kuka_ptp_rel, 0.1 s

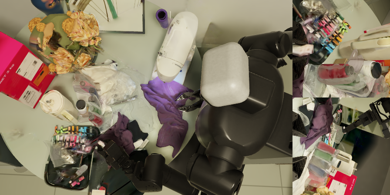R joints 45 -41 32 -112 27 -29 -26, 178 -42 160, 78 62 -5, 59 -71 38, 35. L joints 19 8 10 -140 -20 60 -38, 421 284 152, 76 -17 -63, -31 -94 -12, 21. Camera 192 287 1258, 12 -26 -96, -90 -43 0

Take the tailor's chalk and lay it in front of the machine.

R: PTP_REL {A1 -0.68, A2 0.97, A3 0.15, A4 0.18, A5 0.87, A6 0.51, A7 0.48}
R: GRIP(35.4)
L: PTP_REL {A1 1.22, A2 0.00, A3 -0.12, A4 -0.29, A5 0.72, A6 -1.67, A7 0.71}
L: GRIP(8.1)
